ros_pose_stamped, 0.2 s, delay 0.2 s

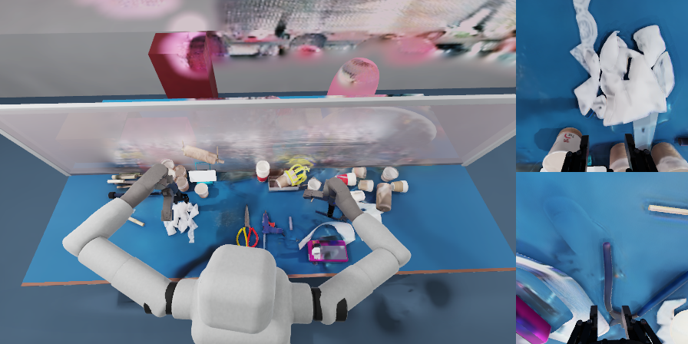R 411 -411 54, -9 -22 -97, 92 -39 0, 29. L 414 358 132, -1 0 -100, -10 100 0, 44. Camera 5 -42 1180, 49 2 -87, 4 -100 0
right_pose: {position: {x: 0.4113, y: -0.4106, z: 0.0537}, orientation: {x: 0.828, y: 0.548, z: -0.100, w: 0.065}}
right_gripper: {position: 0.0290}
left_pose: {position: {x: 0.4140, y: 0.3582, z: 0.1321}, orientation: {x: 0.049, y: -0.999, z: 0.000, w: 0.004}}
left_gripper: {position: 0.0436}

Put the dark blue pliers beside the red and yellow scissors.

right_pose: {position: {x: 0.4113, y: -0.4135, z: 0.0456}, orientation: {x: 0.827, y: 0.549, z: -0.100, w: 0.068}}
right_gripper: {position: 0.0284}
left_pose: {position: {x: 0.4147, y: 0.3589, z: 0.1329}, orientation: {x: 0.048, y: -0.999, z: 0.000, w: 0.003}}
left_gripper: {position: 0.0439}
